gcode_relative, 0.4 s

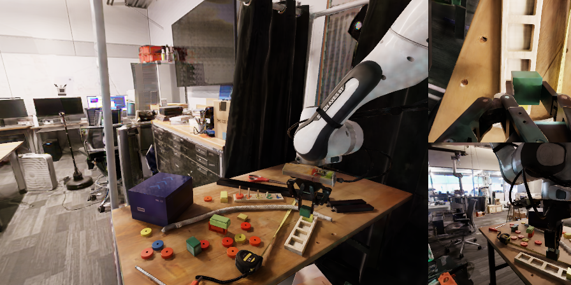R 390 -181 82, 1 0 -100, 98 18 1, 31. Camera 132 481 487, 71 -66 -25, -69 -72 -3

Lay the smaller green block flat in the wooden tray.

G91 G1 X-1.0 Y0.8 Z-23.0 A0.0 B0.0 C0.0 S0.0
